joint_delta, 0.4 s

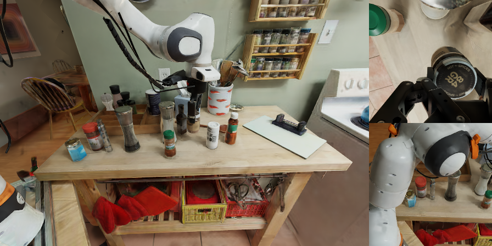R joints -24 19 16 -104 -3 121 49, 620 -90 131, -4 4 -100, 84 55 -1, 57. Camera 244 -486 428, 54 67 -51, 77 -64 -2

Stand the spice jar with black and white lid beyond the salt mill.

R506532494481489556499460
